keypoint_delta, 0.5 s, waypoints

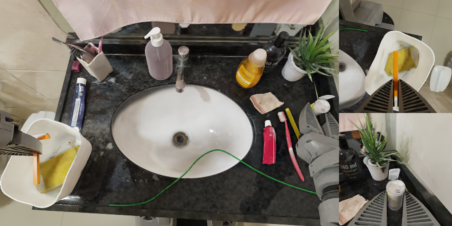R 357 498 175, 32 49 81, 93 0 -37, 31. L -293 397 64, -2 100 3, -99 -1 -16, 7. Camera 550, -4 94 33, 100 4 0

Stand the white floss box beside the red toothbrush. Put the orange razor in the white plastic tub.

R503513501506500497494500502 L502592505512500504500499494
